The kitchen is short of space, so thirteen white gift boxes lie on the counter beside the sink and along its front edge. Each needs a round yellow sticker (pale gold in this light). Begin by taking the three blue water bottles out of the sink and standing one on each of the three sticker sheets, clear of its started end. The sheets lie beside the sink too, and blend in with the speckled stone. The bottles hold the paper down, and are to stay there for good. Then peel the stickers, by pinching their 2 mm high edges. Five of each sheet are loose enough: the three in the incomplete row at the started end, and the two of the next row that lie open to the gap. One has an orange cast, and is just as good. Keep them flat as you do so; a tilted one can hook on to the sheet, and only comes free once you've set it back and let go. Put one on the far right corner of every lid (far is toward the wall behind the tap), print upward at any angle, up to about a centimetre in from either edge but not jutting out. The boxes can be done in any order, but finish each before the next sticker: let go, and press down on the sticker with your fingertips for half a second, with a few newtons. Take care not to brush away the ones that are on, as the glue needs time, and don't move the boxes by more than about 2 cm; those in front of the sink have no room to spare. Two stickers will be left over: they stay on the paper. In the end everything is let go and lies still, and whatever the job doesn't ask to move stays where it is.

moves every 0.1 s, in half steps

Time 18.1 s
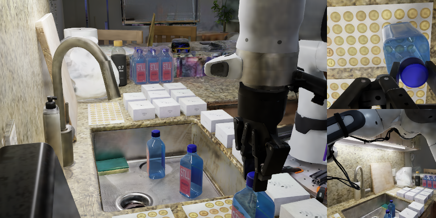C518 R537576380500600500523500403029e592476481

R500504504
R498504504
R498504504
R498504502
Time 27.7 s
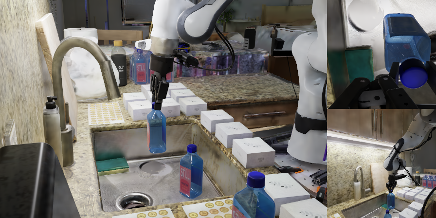C518 R494586521488599496525499403030e604464517

R497338506
R497374508
R495400510
R493430513
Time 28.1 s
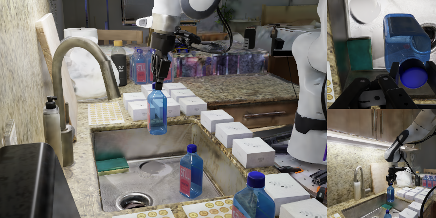C518 R495572520487599495525498403030e613463519

R491448513
R489458513
R489460513
R489458513
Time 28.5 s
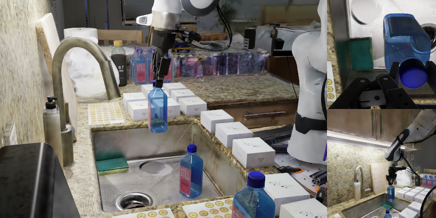C518 R495570521487599496524499403030e614463519

R489462509
R492470505
R496484500
R500496496
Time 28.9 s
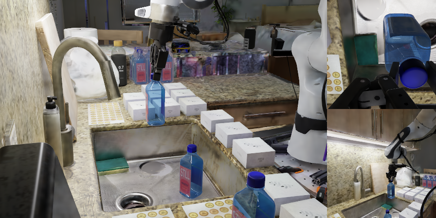C518 R493565522486599497523500403030e615462520

R502504496
R502508498
R500508500
R500506502
R500506502
R500506500
R500506500
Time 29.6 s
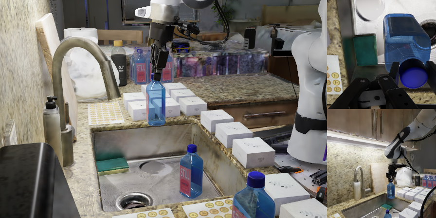C518 R493566522487599497523500403030e615462520

R500506500
R498504500
hold
R496500500
